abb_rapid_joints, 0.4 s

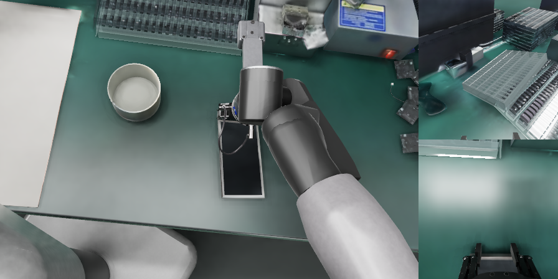R joints 68 43 -95 -91 112 51 -38, 434 -147 14, 17 9 -98, 47 -88 0, 44. L joints 7 19 -21 -117 3 55 -43, 467 326 166, 79 -21 -58, -26 -96 -1, 70. Camera 130 -196 873, 26 8 -96, 52 -85 7
T_ROB_R: MoveAbsJ [67.9,42.9,-95.5,-91.0,112.2,50.7,-38.0], vmax, fine, tool0;
T_ROB_R: g_MoveTo 44.2;
T_ROB_L: MoveAbsJ [7.2,19.1,-20.8,-117.2,2.8,54.7,-42.8], vmax, fine, tool0;
T_ROB_L: g_MoveTo 70.4;

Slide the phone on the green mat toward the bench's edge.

T_ROB_R: MoveAbsJ [67.6,48.8,-97.5,-98.5,106.7,51.2,-34.3], vmax, fine, tool0;
T_ROB_R: g_MoveTo 43.7;
